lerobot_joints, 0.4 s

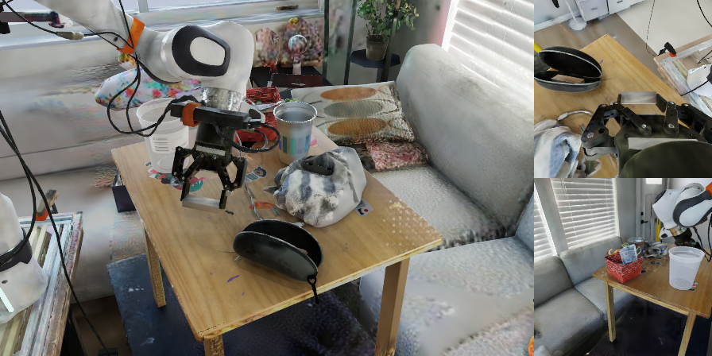R joints 7 -2 3 -130 -31 102 -42, 419 -57 47, -27 -55 -79, -91 42 2, 75. Camera 417 -823 647, 13 80 -58, 99 -16 0
{"j1.pos": 6.9, "j2.pos": -2.4, "j3.pos": 2.6, "j4.pos": -130.2, "j5.pos": -30.7, "j6.pos": 101.9, "j7.pos": -41.7, "grip.pos": 85}

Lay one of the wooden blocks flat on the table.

{"j1.pos": 7.0, "j2.pos": 0.2, "j3.pos": 2.7, "j4.pos": -131.2, "j5.pos": -31.7, "j6.pos": 104.9, "j7.pos": -38.8, "grip.pos": 57}
